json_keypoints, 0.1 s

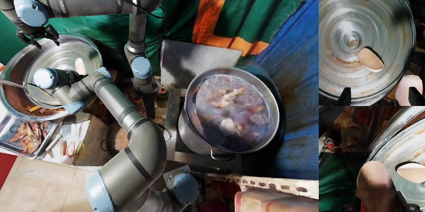R -330 346 1004, 11 48 -87, -98 22 0, 47. L -401 466 1158, 1 5 -100, 99 -11 1, 80. Camera -84 -218 1749, 12 34 -93, 94 -33 0
{"right": {"points": [-343.3, 288.3, 1108.0, -297.1, 338.9, 1004.0, -362.2, 353.7, 1003.7]}, "left": {"points": [-402.7, 460.3, 1277.6, -351.5, 460.8, 1158.0, -451.1, 472.1, 1157.5]}}

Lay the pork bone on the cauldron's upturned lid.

{"right": {"points": [-424.6, 279.0, 1067.3, -403.9, 338.4, 964.2, -430.4, 341.4, 964.1]}, "left": {"points": [-402.5, 460.3, 1277.5, -351.4, 460.8, 1157.9, -451.2, 472.1, 1157.5]}}
